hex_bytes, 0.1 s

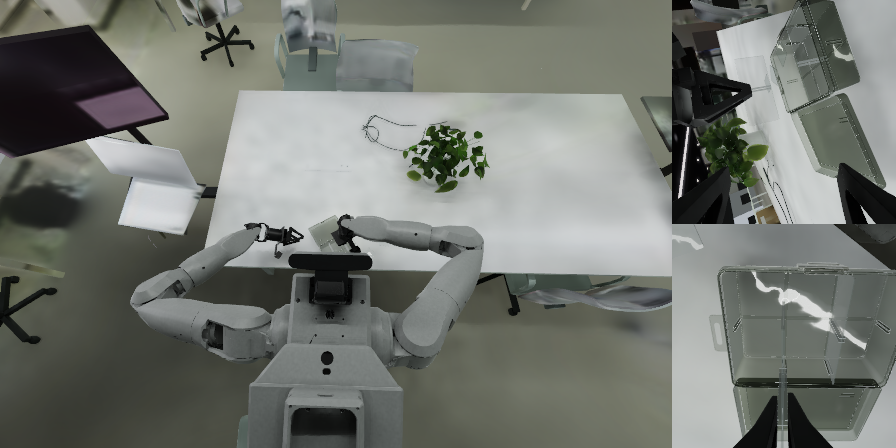R 26 1214 422, -5 100 4, -86 -2 -51, 6. L -179 1195 423, 92 40 -2, -39 91 13, 66. Camera 1339, -1 92 38, 100 1 0

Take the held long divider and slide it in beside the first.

8077CD8028198197FAFFF8288178197FA81A7F13FC
